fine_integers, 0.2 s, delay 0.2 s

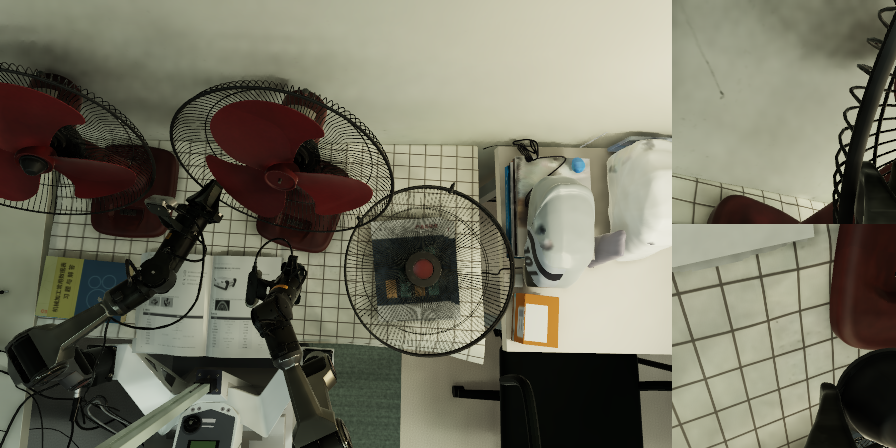R 237 -246 181, 36 -11 -93, 92 -14 38, 46. L 422 -79 331, 89 -40 -22, -20 -78 60, 9. Camera 210 -347 1213, 15 0 -99, 2 -100 0
23673,-24555,18103,21376,18121,3031,4590,42216,-7923,33103,20346,2415,14130,871

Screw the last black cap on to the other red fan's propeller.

28323,-23868,31159,14212,19535,3773,19,42093,-8107,32977,20363,2340,14096,1194
